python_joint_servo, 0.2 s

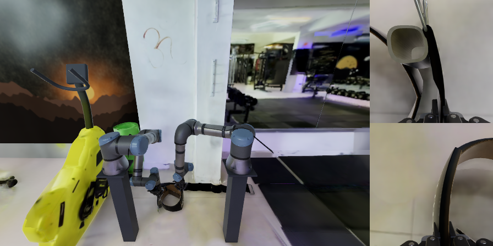R joints -30 -183 -83 -17 100 -125, 318 -5 115, -27 -11 -96, -7 99 -9, 13. L joints -94 -198 -102 30 88 -185, 302 226 76, 0 -3 -100, -2 100 -3, 8. Camera -740 -78 1212, 94 2 -34, 2 -100 -2
right.servo_j([-0.522, -3.202, -1.440, -0.300, 1.745, -2.181])
right.gripper.move(0.013)
left.servo_j([-1.634, -3.451, -1.784, 0.527, 1.538, -3.227])
left.gripper.move(0.008)

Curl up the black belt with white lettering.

right.servo_j([-0.527, -3.208, -1.425, -0.314, 1.739, -2.201])
right.gripper.move(0.000)
left.servo_j([-1.636, -3.461, -1.783, 0.537, 1.538, -3.265])
left.gripper.move(0.000)
